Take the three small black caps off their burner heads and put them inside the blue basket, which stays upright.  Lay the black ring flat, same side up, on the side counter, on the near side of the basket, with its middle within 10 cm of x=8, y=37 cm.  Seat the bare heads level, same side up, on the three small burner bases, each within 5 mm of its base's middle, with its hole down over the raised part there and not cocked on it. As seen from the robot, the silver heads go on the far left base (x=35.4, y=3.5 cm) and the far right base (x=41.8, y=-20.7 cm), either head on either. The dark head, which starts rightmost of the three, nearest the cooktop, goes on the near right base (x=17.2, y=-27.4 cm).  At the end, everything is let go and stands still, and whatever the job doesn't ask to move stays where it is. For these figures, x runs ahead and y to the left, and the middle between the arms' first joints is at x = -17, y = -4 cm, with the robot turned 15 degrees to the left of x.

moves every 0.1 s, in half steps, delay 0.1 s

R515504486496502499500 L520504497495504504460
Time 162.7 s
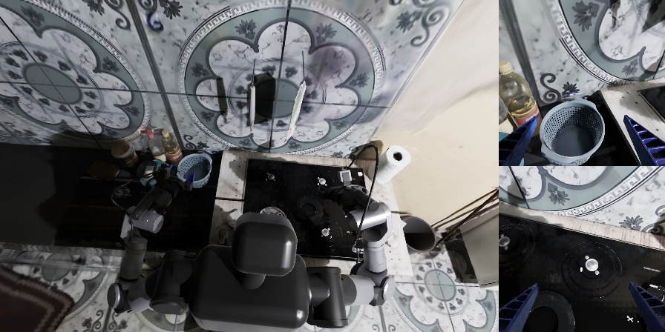C559 R589750380486561578598498519103e609748282 L430746396532525591594498467103e396755275

R528508471488504499500 L538508495490508507460
R555514446478508497500e537456462 L574512489482518512472
R574520427472512498500e546440449 L596518485476524517491
R580522425471514496500 L616518482472528519500
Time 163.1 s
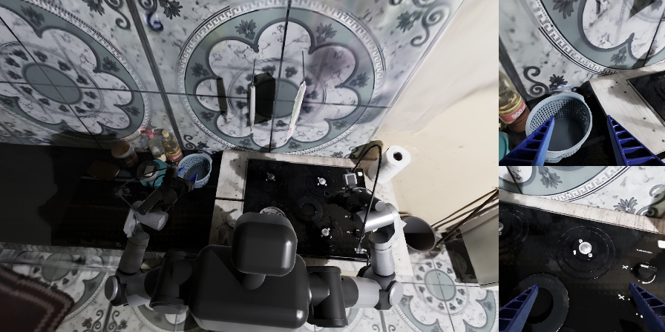C559 R596753372489570571599500516103e613743278 L440749394538537585591500460063e394751283

R574520430472512498500 L624520480469528522500
R552512451481508499500e523452460 L629518481469530522500
R535508468488506499500e522450462 L626518482469532522500
R519506484494504498500 L625518483474528519500
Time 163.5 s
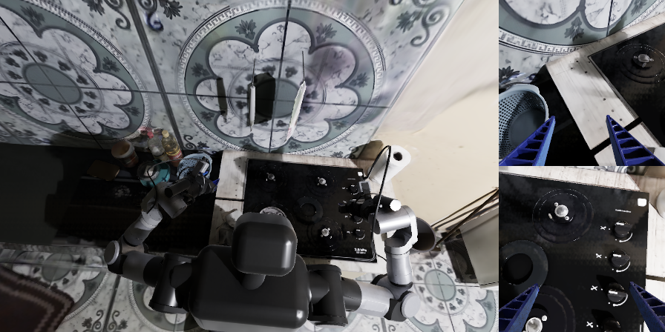C559 R609756359494581559600500509103e619734270 L466754390546561564581501441062e393742308

R505502496 L625518483480524515500
Re509472484 L627520480489520509500
Re511466481 L626518482498516503500
R502502497 L627520477499516502500
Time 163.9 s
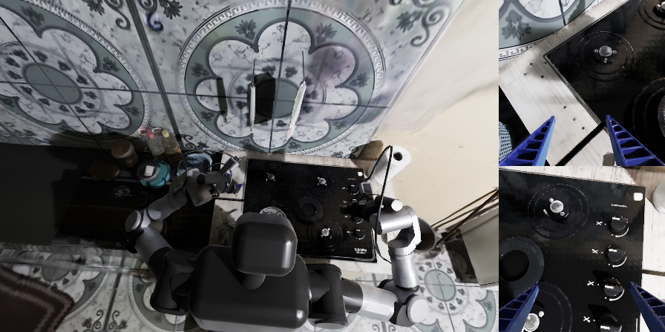C559 R610757358495582558600500508103e621729267 L491758386549572549571500430062e408737330

L627520477499516502500
L625518479499514502500
Re506474487 L624520478498514503500
Re508472486 L624520478498514503500
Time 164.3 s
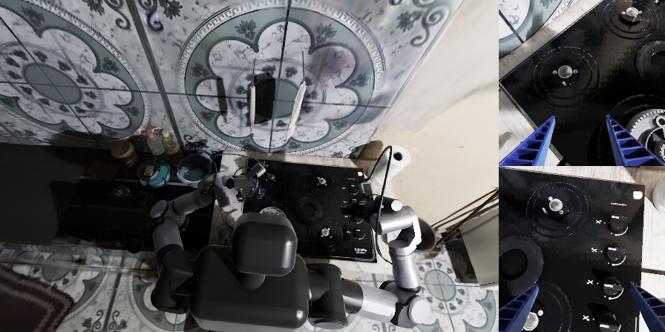C559 R610757358495582558600500508103e621728266 L518761382553573543563500422062e428740338

L623520479499514502500
L623520479499514502500
L622524481499514502500
L608538486499512502500
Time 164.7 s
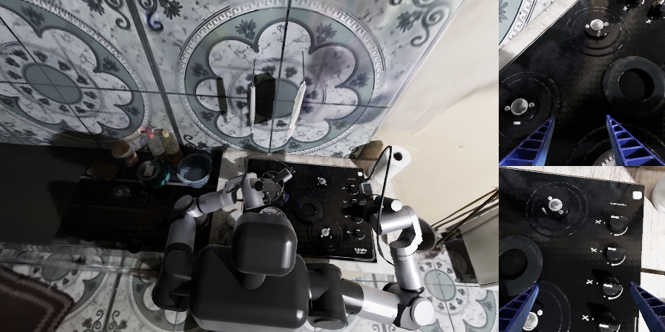C559 R610757358495582557600500508103e622725264 L544765378557573537555500416062e448739342

L590552490498510503500e563486498
L568564494e543488498
L552568500
Re503486495 L532556500
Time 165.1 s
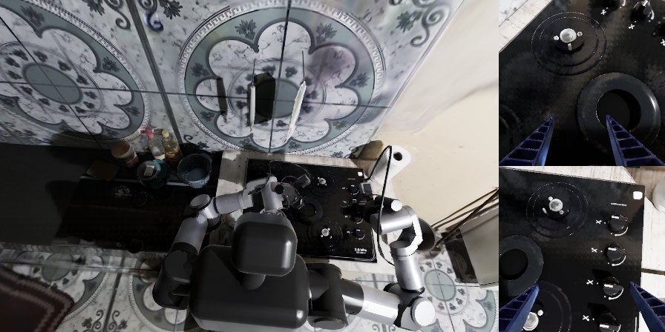C559 R610757358495582557600500508103e622725264 L562776376558574533550500413062e460738341

Re503486495 L517540500
L506520502e499492504
L501508498e494488508
hold
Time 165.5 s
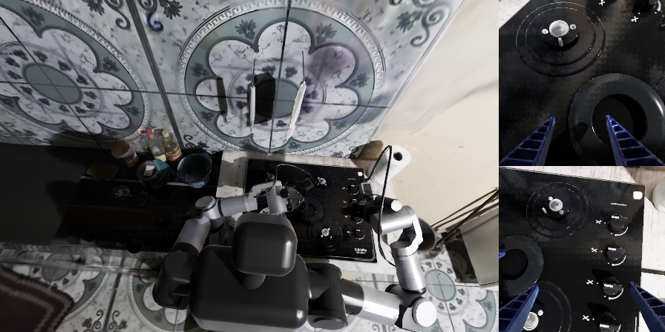C559 R610757358495582557600500508103e622723263 L565783376558575533550500413062e463738340

hold
hold
hold
hold
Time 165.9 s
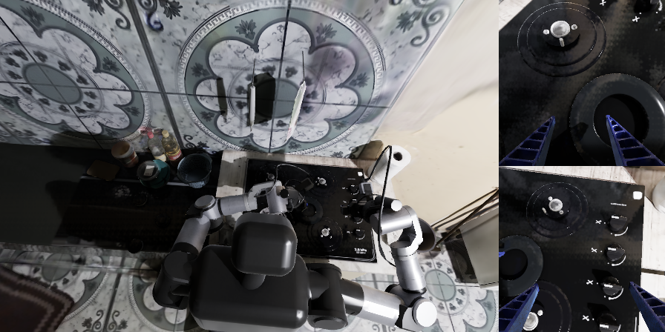C559 R610757358495582557600500508103e622723263 L565783376558575533550500413062e463738340

hold
L500506500
L502510501
L500514500
L501516498e494490508
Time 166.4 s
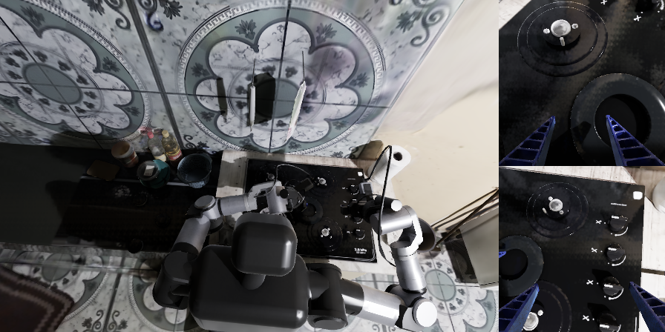C559 R610757358495582557600500508103e622723263 L565784376558575533550500413062e463738340

L502516497e493486510
L498514503
L500512500
L499512502
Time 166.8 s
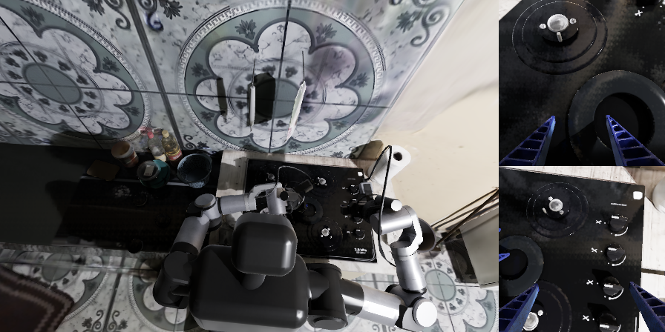C559 R610757358495582557600500508103e622723263 L565786376558575533550500413062e462736341

L498512499e495490507
L500510497e494486508
L499508502
L500508500
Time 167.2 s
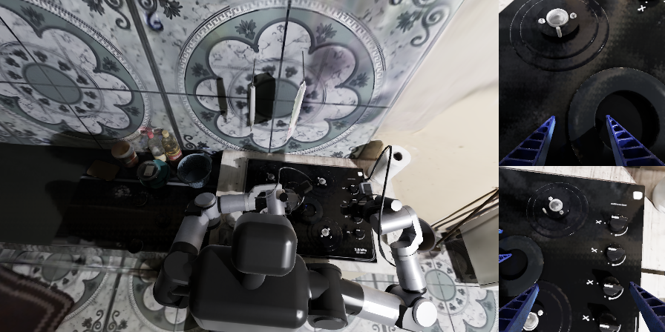C559 R610757358495582557600500508103e622723263 L565788376558575533550500413062e462735342

L500510500
L501510498
L501510498e498488506
L500500500
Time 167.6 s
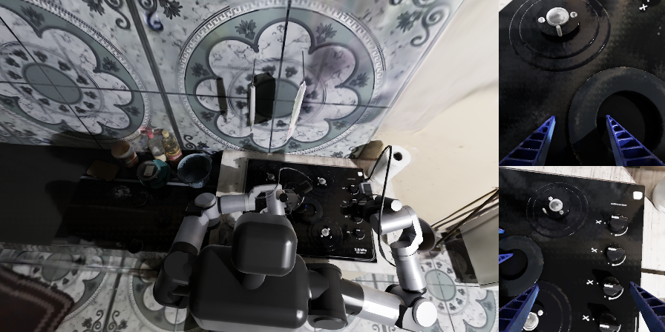C559 R610757358495582557600500508103e622723263 L566789376558574533550500413062e462735342

L500500500500500500500
hold
hold
L501502498500500500460
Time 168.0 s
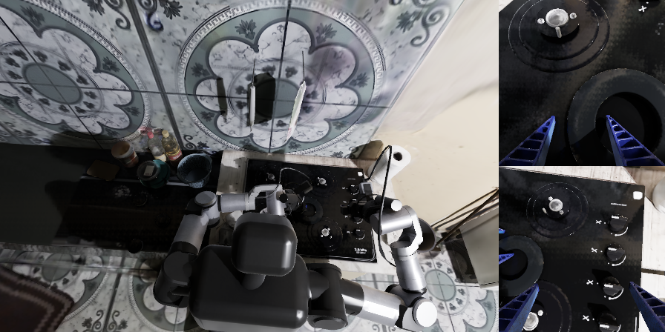C559 R610757358495582557600500508103e622723263 L566789376559574533550500413062e462733343

L501502498500500500460
L501502498500500500460
L500500497500500500467
L500500497500500500467
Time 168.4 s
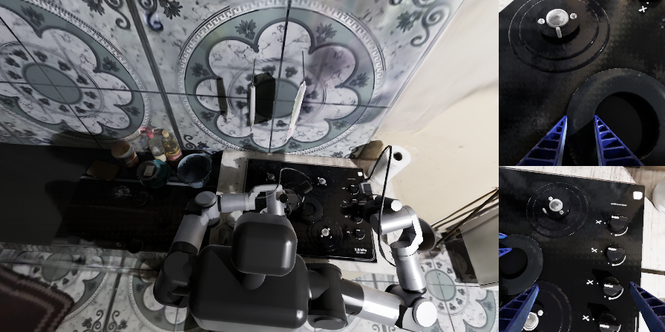C559 R610757358495582557600500508103e622723263 L566789377559574533550500413033e462733343

L500500500500500500467
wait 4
L499482502500502500490
L497462500
L487424508501506498490
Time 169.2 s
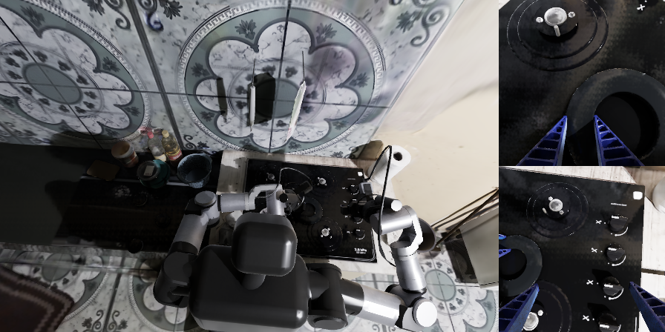C559 R610757358495582557600500508103e622723263 L565788376558574533549499413033e461732343

L479400512501510498490
L440416533501512498490
L409446541501512498490
L386478554501508498490
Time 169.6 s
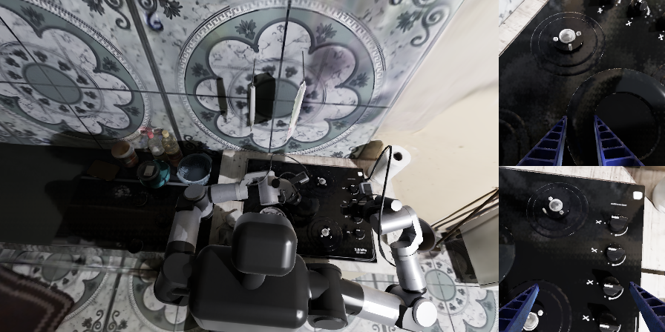C559 R610757358495582557600500508103e622723263 L556773380560575528542499409033e452725347

L389490546501510498490
L383496544501510498490
L383494540501510498490
L380498535501508498490
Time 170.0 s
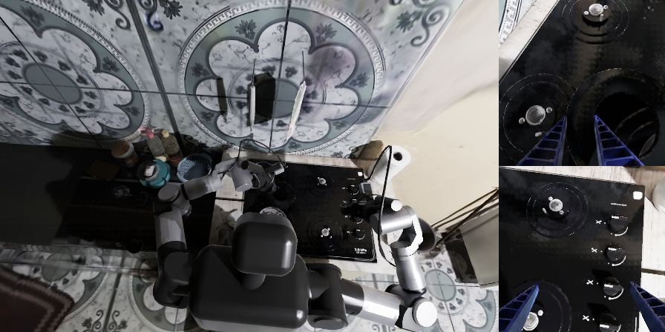C559 R610757358495582557600500508103e622723263 L531772389562575523535500406033e431724346

L380498530501508498490e420510468
L377500525500508500490e425510464
L375500521498508499490
L372502517501508498490
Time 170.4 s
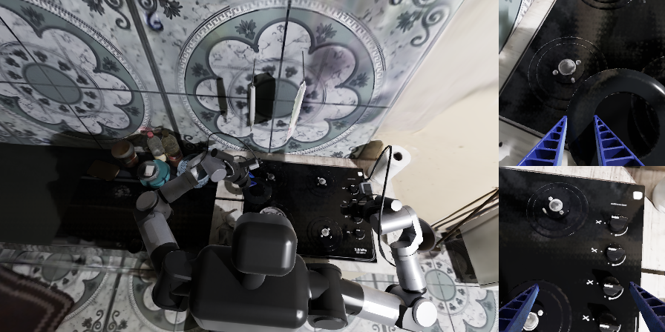C559 R610757358495582557600500508103e622723263 L506772394564575518527500404033e414724339

L372502515501506498490
L372504507500506500490
L370504503500506500490
L370504496500500500490
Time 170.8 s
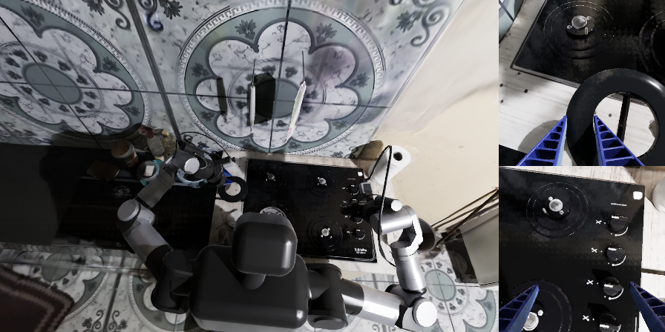C559 R610757358495582557600500508103e622723263 L479773396566574513520500402033e401723331

L371504492500494500490e453502449
L375506480500474500490e436496420
L376506474500454500490
L382514458500454500490
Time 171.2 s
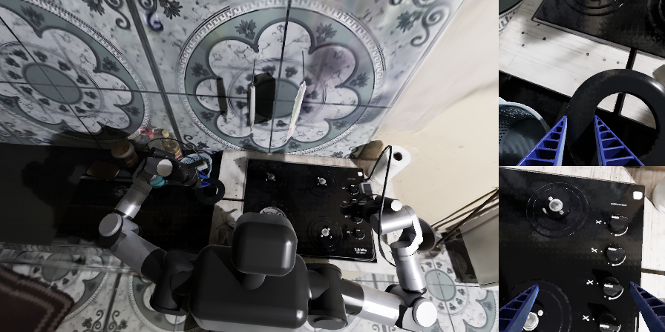C559 R610757358495582557600500508103e622723263 L452775393563574522533500406033e389721317

L387522452500456500490
L402554455499464502490
L419578462499472502490e484512432
L450602474497486500490e499564460
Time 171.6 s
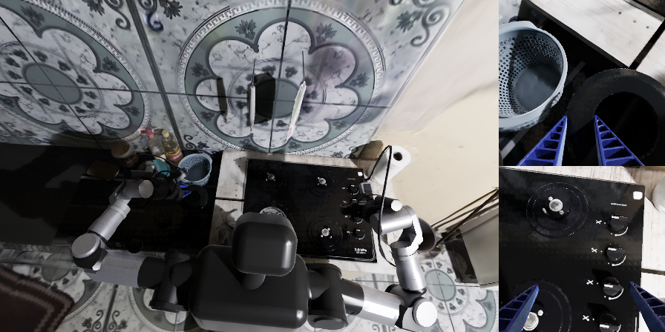C559 R610757358495582557600500508103e622723263 L430783385554574540559500419033e379713298

L477608491
L490598497
L492584501
L497558505e520558497
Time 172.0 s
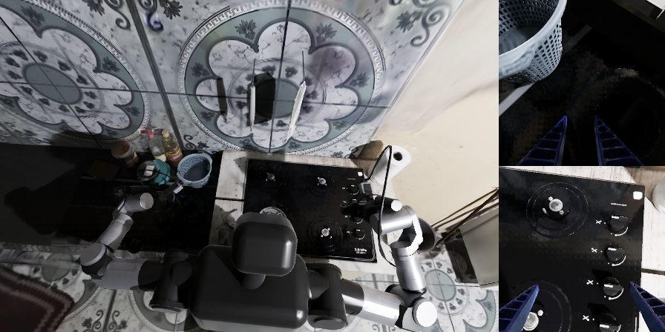C559 R610757358495582557600500508103e622723263 L424804383552575541562499422033e381727293

L500540503e518546496
L500522507503498500517
L499520504503500500517
L502512504503500500514
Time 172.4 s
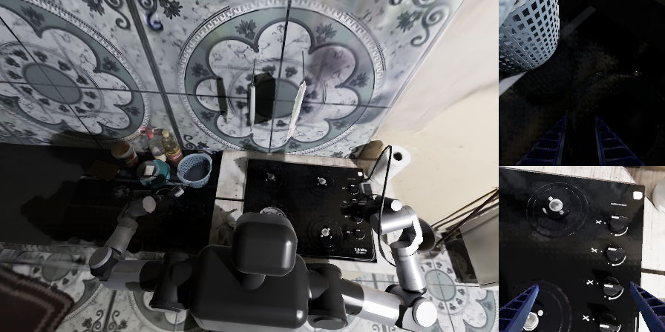C559 R610757358495582557600500508103e622723263 L423813383552575541562500422041e384735293

L502504501
hold
hold
L502498501
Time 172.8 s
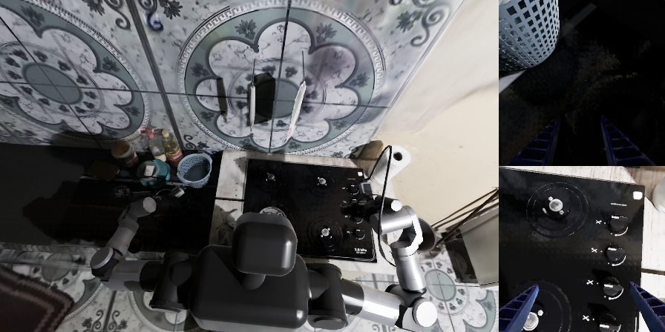C559 R610757358495582557600500508103e622723263 L423814383552574542563500422049e384735293

L502498501
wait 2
L499478502497492500500
L498458499496484502500
L490428486494470505537
L481418472491460506537
L493442475494476505523
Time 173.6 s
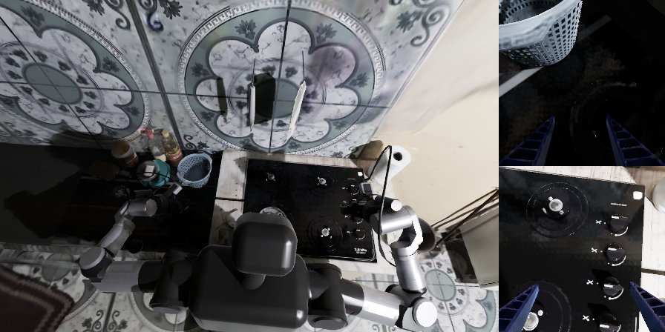C559 R610757358495582557600500508103e622723263 L421804382542577548577498436071e380724289

L473470444492472504505e488420462
L439478417488456506500e491412433
L460486435491474506500
L455490432492476504500
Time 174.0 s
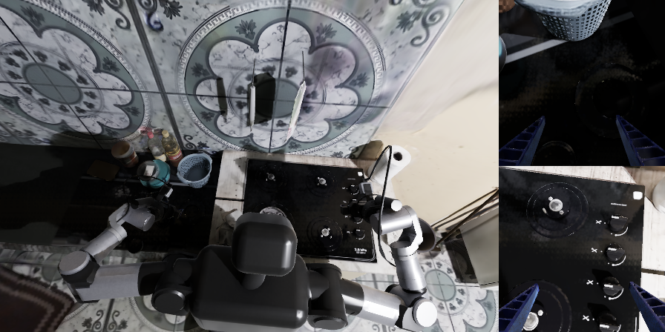C559 R610757358495582557600500508103e622723263 L413796371526582552590498457085e377707280

L429490410492460504500
L428500415488454506500
L445510436488456506500
L472518470495476504500
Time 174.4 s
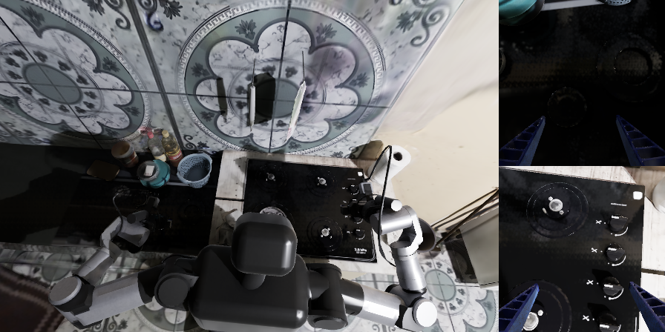C559 R610757358495582557600500508103e622723263 L400795355508586551599499485085e379707264

L490526493497492500500
L497516500
L497506500
hold
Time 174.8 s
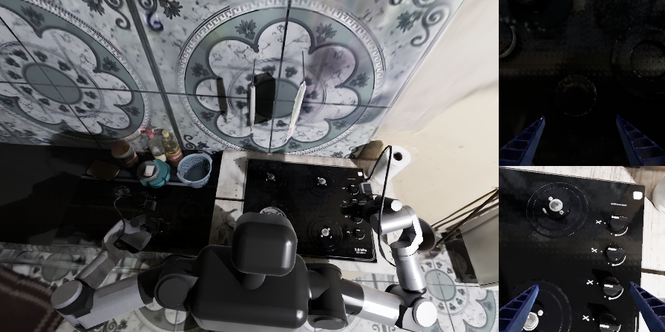C559 R610757358495582557600500508103e622723263 L397799353504587549600500493085e379710263

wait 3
L496518509
L491536520
L490546525
L491550526
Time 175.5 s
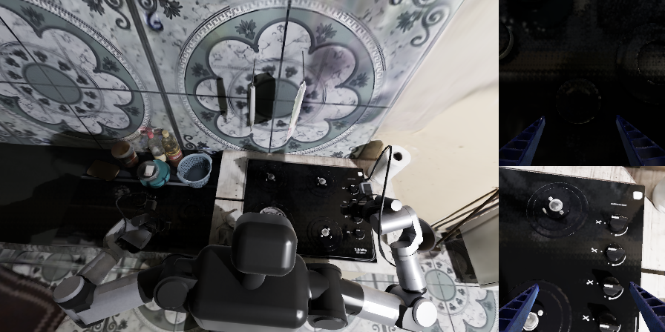C559 R610757358495582557600500508103e622723263 L396804356504587549600500492085e378712266

L497544522
L501536520
L501518513501500498465
L500506503501500498465
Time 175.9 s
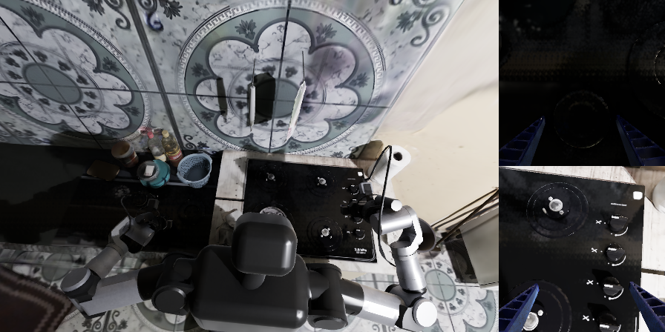C559 R610757358495582557600500508103e622723263 L395812360504587549600500492079e378717272

L500502500500500500478
L498502499500500500485
L500502497500500500485
L500502497500498500485
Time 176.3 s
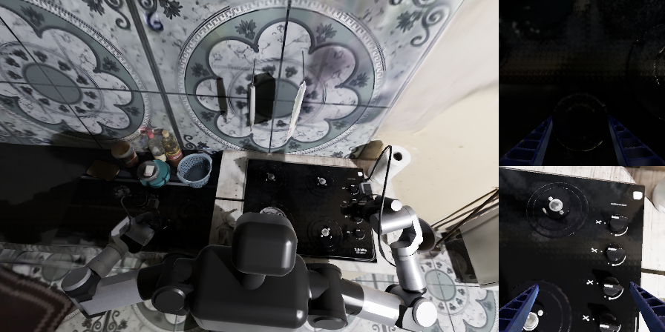C559 R610757358495582557600500508103e622723263 L395812361504587550600500492066e378717272

hold
hold
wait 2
L500480497
L500460497503498500490
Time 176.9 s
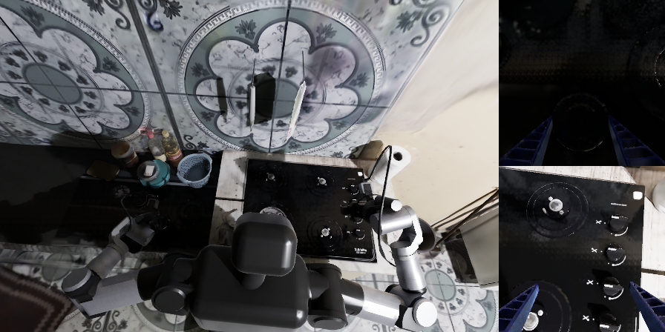C559 R610757358495582557600500508103e622723263 L395811360504587550600500493066e378717271

L512422514509496501490
L525402520512492501490
L558404546514492500490
L584422562514492500490
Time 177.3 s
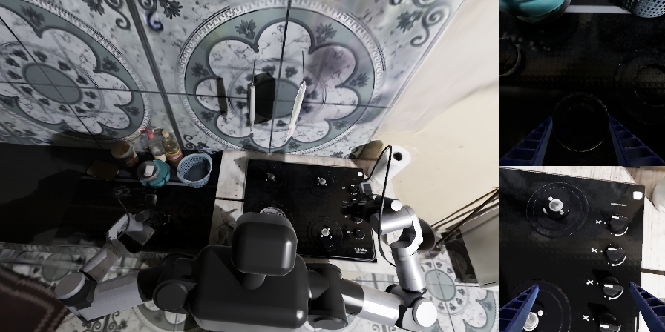C559 R610757358495582557600500508103e622723263 L398797363500584554600500499066e378713270

L603436576514496500490
L606448578514496500490
L597456591514496500490e518548620
L590462601514496500490e536576622
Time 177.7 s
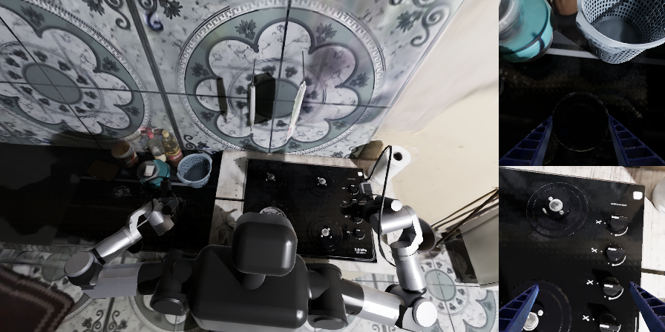C559 R610757358495582557600500508103e622723263 L417785377496579561600501506066e378717288

L575470615506502499490
L565476622494512498490
L539480618494512498490
L527488607497508498490
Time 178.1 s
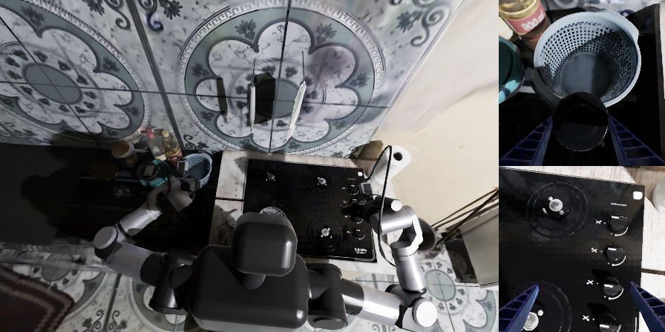C559 R610757358495582557600500508103e622723263 L431780400498579562600501502066e388728311

L513496575498504499490
L507496549498504499490
L501496523
L501496508
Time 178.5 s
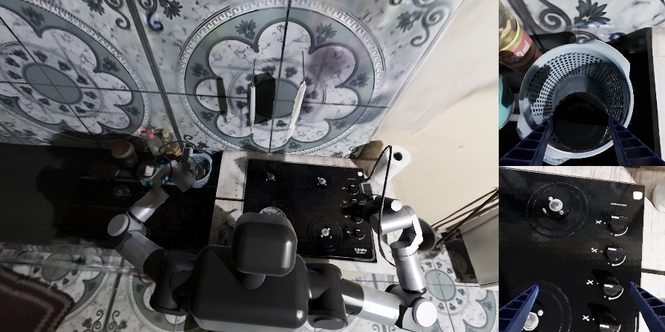C559 R610757358495582557600500508103e622723263 L434780413501580560600500498066e395730322

L503498502
L502498501
L500496503
L500496503
L500496503
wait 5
L497508510492498501490
L496518519483498500490
L497536532468498500490
